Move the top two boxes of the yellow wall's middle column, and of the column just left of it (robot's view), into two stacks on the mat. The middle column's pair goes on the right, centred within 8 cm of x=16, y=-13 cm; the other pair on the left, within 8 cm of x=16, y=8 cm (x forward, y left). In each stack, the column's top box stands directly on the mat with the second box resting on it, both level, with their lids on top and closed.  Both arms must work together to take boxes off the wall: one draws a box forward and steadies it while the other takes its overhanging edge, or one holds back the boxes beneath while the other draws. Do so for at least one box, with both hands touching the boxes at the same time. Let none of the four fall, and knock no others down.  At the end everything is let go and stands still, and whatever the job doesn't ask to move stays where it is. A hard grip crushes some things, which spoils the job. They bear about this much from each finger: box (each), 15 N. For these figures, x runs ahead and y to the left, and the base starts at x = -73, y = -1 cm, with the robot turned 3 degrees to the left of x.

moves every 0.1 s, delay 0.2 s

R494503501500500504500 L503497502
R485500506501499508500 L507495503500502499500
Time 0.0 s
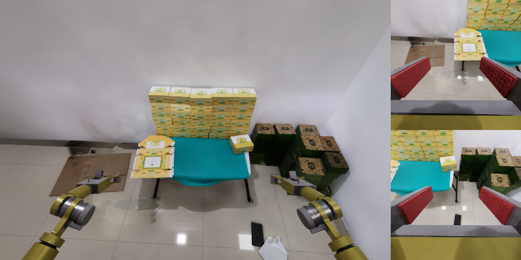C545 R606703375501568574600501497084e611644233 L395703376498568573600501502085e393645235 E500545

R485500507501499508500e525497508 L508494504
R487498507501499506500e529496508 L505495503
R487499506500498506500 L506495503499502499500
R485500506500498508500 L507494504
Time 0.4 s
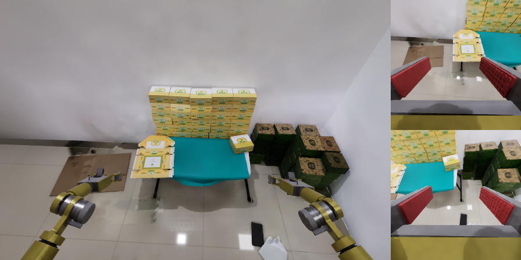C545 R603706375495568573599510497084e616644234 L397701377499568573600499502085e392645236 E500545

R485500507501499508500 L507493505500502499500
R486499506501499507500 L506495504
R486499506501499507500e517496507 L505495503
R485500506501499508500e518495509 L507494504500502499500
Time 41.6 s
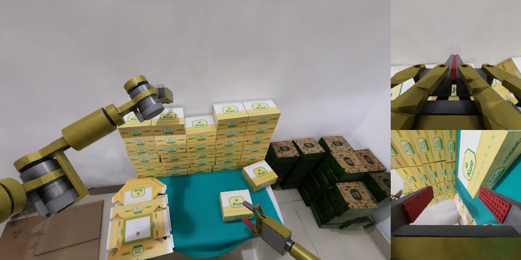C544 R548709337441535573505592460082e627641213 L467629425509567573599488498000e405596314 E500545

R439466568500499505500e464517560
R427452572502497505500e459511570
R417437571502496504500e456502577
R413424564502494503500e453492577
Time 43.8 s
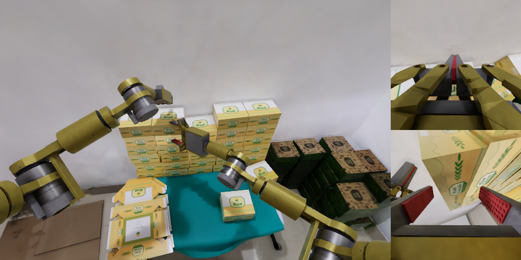C544 R470650399428526564503594465082e585631286 L468629425516566573599486492000e401599313 E500545

R498502505
R499503502 L500502501
R500505502 L501503502501502499500
R500506502 L501504503
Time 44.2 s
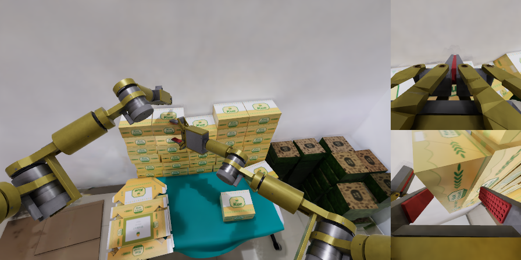C544 R470651402428526564503594465082e584628289 L468630425519566573598484489000e399600312 E500545

R500506501 L500504503500502500500
R500504498 L501502502
R501502496
R501502495
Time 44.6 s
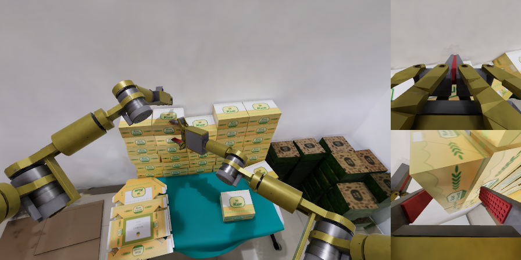C544 R469652403427526564503594466082e584628289 L469631425521565573598483486000e398600312 E500545

R500501495 L500501500
R500501496
R501501496
R500501497
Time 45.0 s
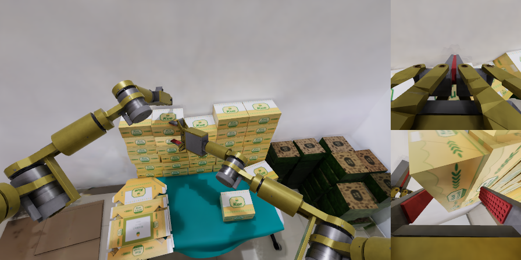C544 R469652401427525564503594465082e584629287 L468632426521565573598483486000e398600312 E500545

R500501498
R500501497e505501501 L500501501
R501501497e505501501
R501501498
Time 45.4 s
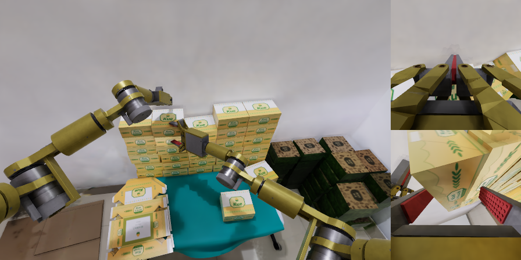C544 R469652400427525564502594465082e584630286 L468632426522565573598483486000e398600312 E500545

R500501498
R500501498 L500501500
R500501498
R500501497 L500501500
